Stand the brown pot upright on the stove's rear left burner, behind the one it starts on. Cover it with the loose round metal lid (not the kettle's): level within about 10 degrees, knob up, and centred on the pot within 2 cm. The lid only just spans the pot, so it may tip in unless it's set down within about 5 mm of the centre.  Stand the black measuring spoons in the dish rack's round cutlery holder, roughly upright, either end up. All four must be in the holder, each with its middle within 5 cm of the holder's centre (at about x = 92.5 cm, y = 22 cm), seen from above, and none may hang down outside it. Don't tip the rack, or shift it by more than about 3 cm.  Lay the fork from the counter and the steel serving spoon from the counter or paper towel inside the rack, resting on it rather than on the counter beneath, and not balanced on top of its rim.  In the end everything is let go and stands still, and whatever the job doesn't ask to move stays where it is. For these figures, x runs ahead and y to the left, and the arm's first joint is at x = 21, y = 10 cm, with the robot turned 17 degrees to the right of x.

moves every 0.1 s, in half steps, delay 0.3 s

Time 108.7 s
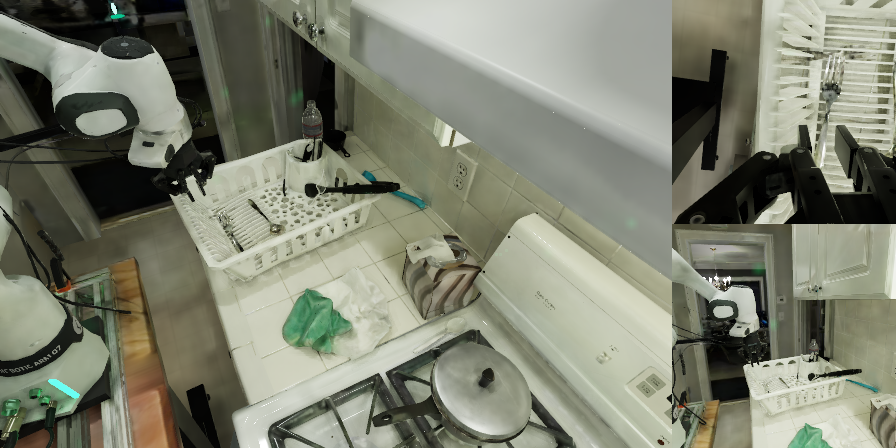C543 R420637416500598521579488559021e341516336

hold
hold
hold
hold
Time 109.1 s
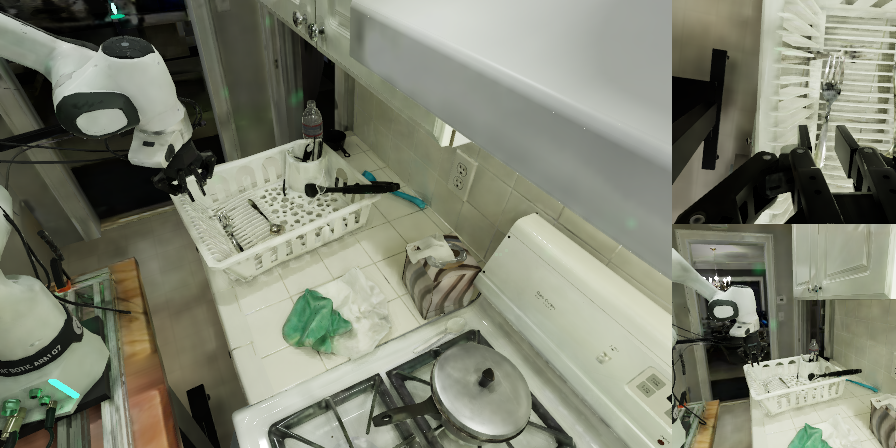C543 R420637416500598520579488560021e341515336

hold
hold
hold
hold
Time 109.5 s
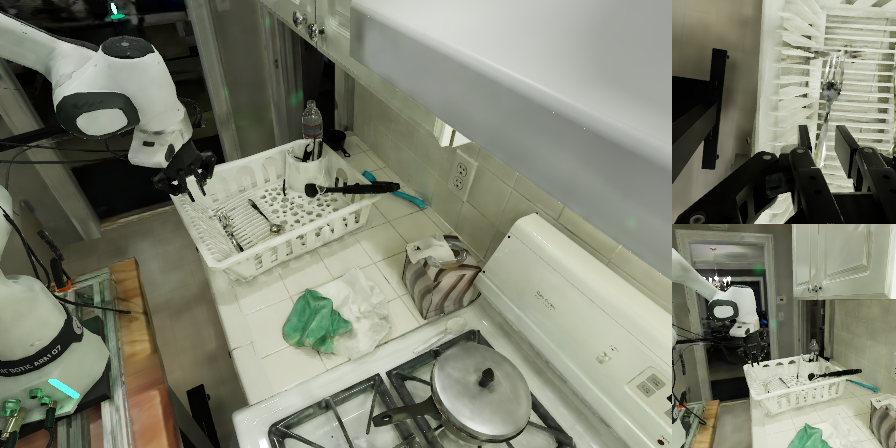C543 R420637416500598520579488560021e341515336

hold
hold
hold
hold
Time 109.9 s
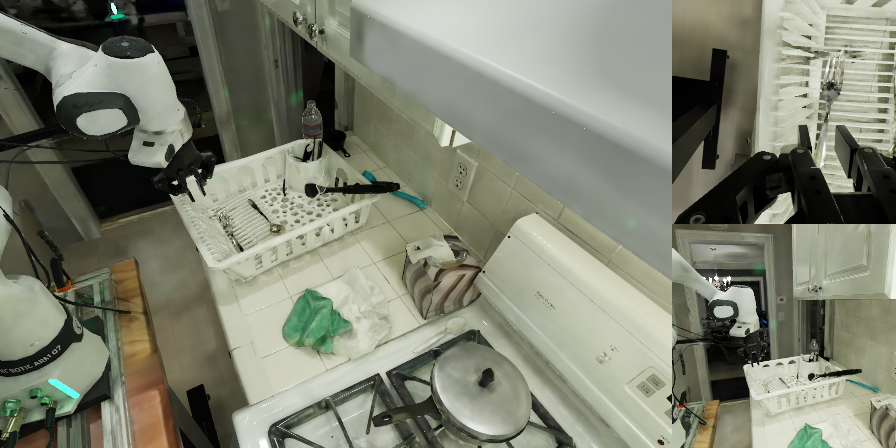C543 R420637416500598520579488560021e341515336

done
